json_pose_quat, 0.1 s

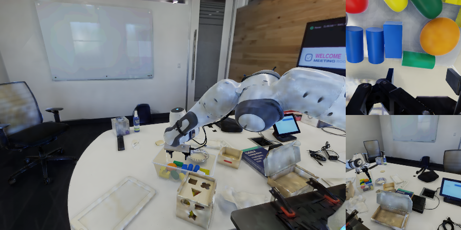R 672 311 64, 15 -11 -98, 50 87 -2, 84. Camera -148 615 679, 89 -28 -36, -30 -96 2
{"arm": {"position": [0.672, 0.311, 0.064], "rotation": [0.088, 0.256, 0.962, -0.032], "gripper": 0.084}}

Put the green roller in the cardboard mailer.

{"arm": {"position": [0.675, 0.315, 0.061], "rotation": [0.093, 0.256, 0.962, -0.027]}}
